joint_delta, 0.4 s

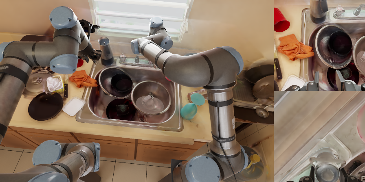R joints -63 -132 -73 -63 89 71, 729 -88 194, 4 0 -100, -69 -72 -3, 42. L joints -84 -66 -114 -70 88 5, 420 213 472, 34 0 -94, 1 -100 1, 31. Camera -125 -44 1070, 55 3 -83, 10 -100 3

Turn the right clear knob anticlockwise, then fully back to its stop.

R483512472541542157499 L500500500500500500501
